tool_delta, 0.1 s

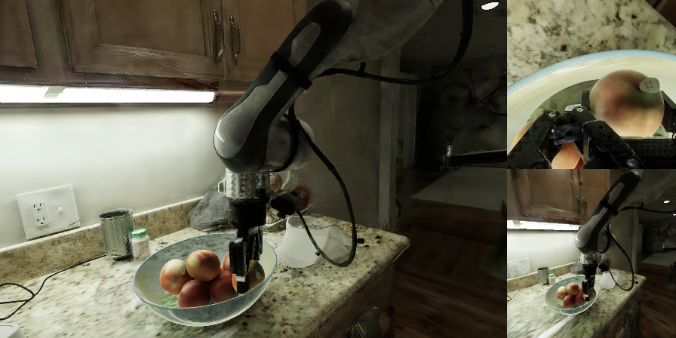R -30 309 485, -5 98 -16, -27 -17 -95, 64. Camera 380, -1 17 99, 100 7 0

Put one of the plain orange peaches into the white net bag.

R501505469500501500499
